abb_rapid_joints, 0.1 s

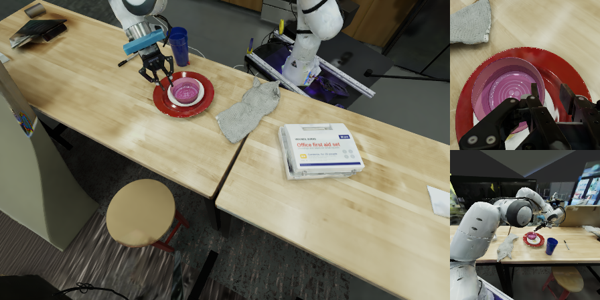R joints -27 34 -2 -81 35 96 74, 635 -182 104, 4 60 -80, 92 -32 -20, 34. Camera 875 428 724, -32 -36 -88, -75 66 1
MoveAbsJ [-26.9,33.9,-2.0,-80.6,35.5,95.8,74.3], vmax, fine, tool0;
g_MoveTo 33.8;

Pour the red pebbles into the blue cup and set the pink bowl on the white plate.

MoveAbsJ [-27.5,31.8,-2.5,-78.8,35.0,92.3,76.7], vmax, fine, tool0;
g_MoveTo 39.2;
